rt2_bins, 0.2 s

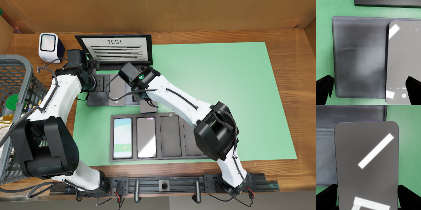R 366 66 81, 29 -2 -96, 2 -100 3, 76. L 408 285 83, 33 0 -94, 0 -100 -1, 94. Camera 66 32 791, 33 -1 -94, -3 -100 0

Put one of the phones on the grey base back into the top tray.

0 121 116 128 128 127 128 83 129 119 129 128 128 129 1
